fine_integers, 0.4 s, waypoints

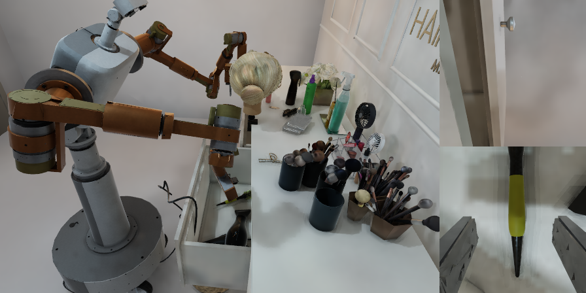R 410 11 -198, 18 32 -93, 48 -85 -20, 40. L 427 464 68, -1 1 -100, -100 1 1, 84. Camera 459 -862 643, -8 82 -56, 99 10 0
40955,1052,-19844,-27651,-6781,-3686,3996,42667,46447,6825,22069,-22332,-221,8390

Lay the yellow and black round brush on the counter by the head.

41652,2416,-26068,-27721,-6818,-3684,3969,42667,46447,6825,22065,-22326,-243,8390
